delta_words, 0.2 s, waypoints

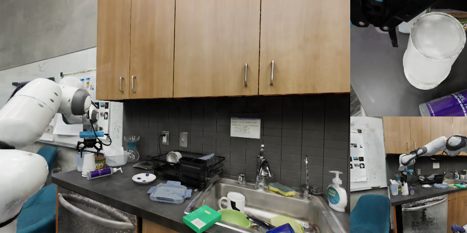R -549 286 1097, -1 100 -1, 89 1 45, 88. Camera 400, 0 1 100, 100 -2 0

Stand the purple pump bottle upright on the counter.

R right 14 up 48 near 4 tipaway 1 ccw 9 tipleft 2 open 1
